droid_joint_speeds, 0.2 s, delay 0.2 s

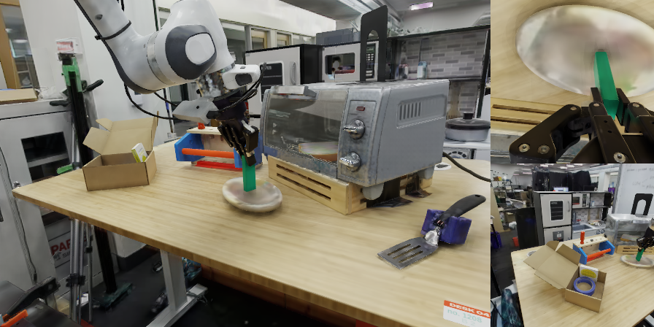R joints 25 10 -32 -137 -2 164 20, 570 -84 99, 28 -13 -95, 42 91 0, 15. Camera -25 -445 296, 81 51 -29, 51 -86 -7

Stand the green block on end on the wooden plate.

[0.00, -0.01, 0.00, -0.01, 0.00, 0.01, 0.00, 0.94]
